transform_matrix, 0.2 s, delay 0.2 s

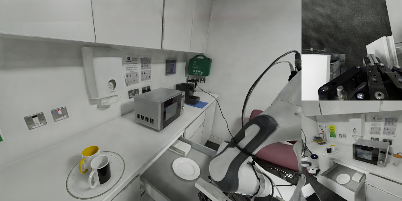R 248 285 -84, -2 37 -93, 100 3 -1, 0. Camera 144 662 548, 74 -59 -32, -62 -78 0
matrix: -0.030 0.999 -0.019 0.248 0.928 0.034 0.371 0.285 0.372 -0.006 -0.928 -0.084; gripper: 0.000

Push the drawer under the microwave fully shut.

matrix: -0.024 1.000 -0.008 0.286 0.925 0.025 0.379 0.288 0.379 0.001 -0.925 -0.085
